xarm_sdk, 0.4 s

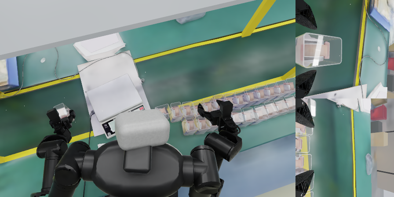R 379 -344 246, 81 20 -56, 25 -97 2, 92. L 312 506 82, 65 40 -64, 51 -86 -1, 89. Camera -33 -26 1284, 37 1 -93, 5 -100 1
right.set_servo_cartesian([378.7, -343.6, 246.2, 177.9, -56.0, 16.2])
right.set_gripper_position(850)
left.set_servo_cartesian([312.1, 506.1, 82.5, -179.2, -49.8, 30.1])
left.set_gripper_position(818)

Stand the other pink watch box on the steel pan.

left.set_servo_cartesian([312.9, 504.2, 82.3, -179.7, -50.0, 30.4])
left.set_gripper_position(510)
